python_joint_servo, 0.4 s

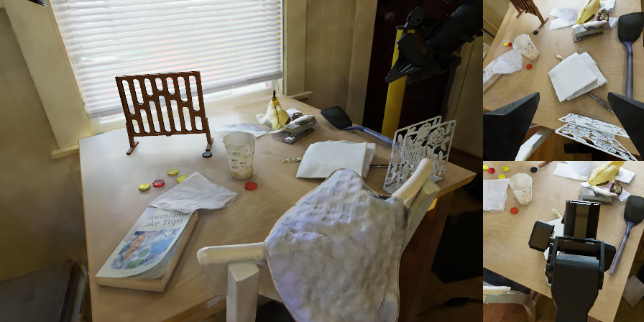R joints -3 84 80 -46 -7 14, 396 4 251, 63 9 -77, -15 -96 -24, 86. Camera 172 721 440, 63 -61 -48, -72 -69 -8
arm.servo_j([-0.044, 1.475, 1.398, -0.808, -0.120, 0.239])
arm.gripper.move(0.086)

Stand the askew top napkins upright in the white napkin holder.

arm.servo_j([-0.108, 1.917, 1.637, -0.880, -0.323, 0.657])
